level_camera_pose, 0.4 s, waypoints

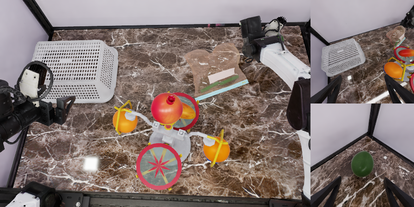R 381 786 591, 60 60 54, 68 -2 -73, 95. L -306 559 288, 31 59 74, 92 0 -39, 93. Camera 850, -7 91 41, 100 7 0
R595696398560560554568498427095 L424640322531559574592500461093

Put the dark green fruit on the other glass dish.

R605705407559560553568498427095 L424640322531559574592500461094
